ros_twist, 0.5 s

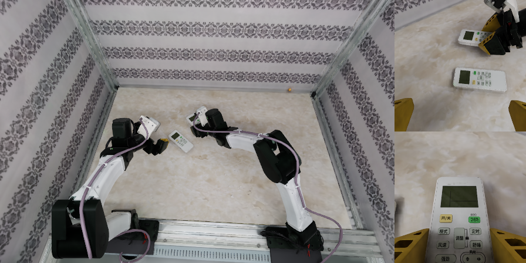R 474 73 43, 60 54 -58, 66 -75 -2, 53. L 344 240 153, 69 -46 -56, -58 -81 -6, 92. Camera -88 45 872, 53 3 -85, 5 -100 -1

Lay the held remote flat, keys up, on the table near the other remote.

right_twist: {linear: {x: 0.000, y: 0.000, z: -0.026}, angular: {x: 0.00, y: -0.01, z: 0.00}}
right_gripper: {position: 0.038}
left_twist: {linear: {x: -0.015, y: 0.029, z: -0.020}, angular: {x: -0.04, y: 0.14, z: 0.21}}
left_gripper: {position: 0.093}
